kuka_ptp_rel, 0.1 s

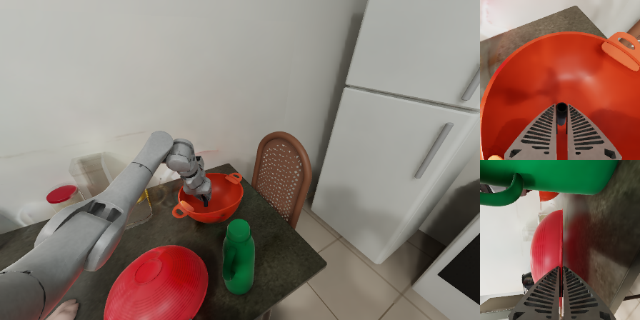R joints -104 -1 -14 -115 59 -32 22, 234 147 69, 61 77 -19, -12 -15 -98, 3. L joints 6 19 23 -68 -82 75 52, 681 176 78, 40 -8 -91, -3 -100 7, 18. Base. Camera 48 24 679, 85 0 -53, 0 -100 0

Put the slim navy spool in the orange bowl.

R: GRIP(0.0)
L: PTP_REL {A1 -0.90, A2 -1.09, A3 1.35, A4 2.73, A5 1.44, A6 -1.29, A7 -0.77}
L: GRIP(12.0)
